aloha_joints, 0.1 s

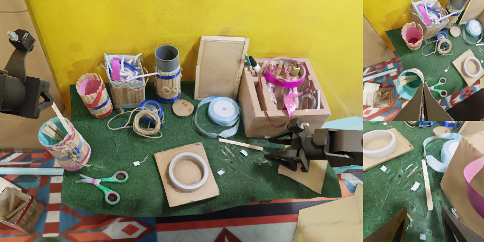R joints -42 34 42 -50 -27 59 9, 530 -213 36, 34 74 -58, 91 -41 1, 49. L joints 58 -49 -50 83 77 3 -68, 562 284 237, 44 -36 -82, -39 -90 18, 0. Camera 184 93 738, 53 -10 -84, -10 -99 6
[1.007, -0.848, -0.869, 1.447, 1.349, 0.058, -1.184, 0.00, -0.728, 0.592, 0.731, -0.880, -0.471, 1.024, 0.150, 0.49]

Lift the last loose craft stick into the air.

[1.021, -0.865, -0.865, 1.499, 1.328, 0.055, -1.182, 0.00, -0.738, 0.576, 0.741, -0.854, -0.455, 1.026, 0.135, 0.49]
